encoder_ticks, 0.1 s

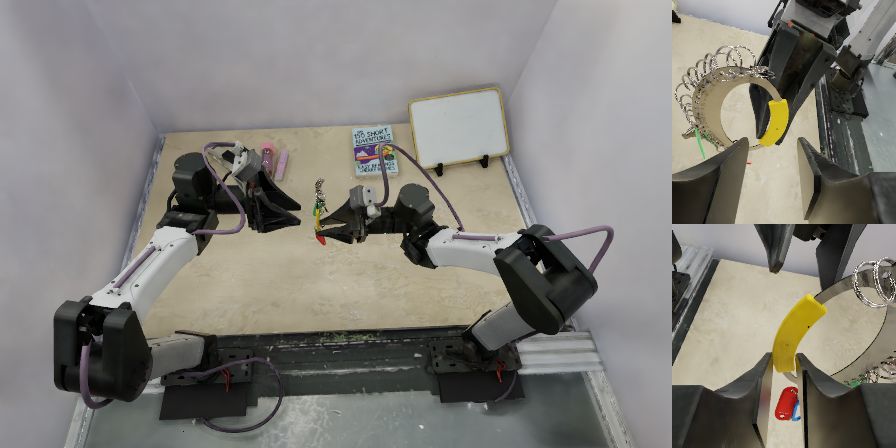R joints 35 87 37 54 -55 -10, 241 31 221, 0 100 3, 97 -1 22, 19. L joints -11 72 47 14 77 -4, 249 85 274, 3 -100 -6, -97 -4 25, 39. Camera -149 13 879, 52 -2 -86, -4 -100 -1
2446,3040,2469,2659,1424,1929,19,1920,2862,2580,2208,2919,2001,39

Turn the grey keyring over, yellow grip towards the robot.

2445,3036,2481,2661,1428,1927,0,1915,2862,2586,2202,2922,2003,40
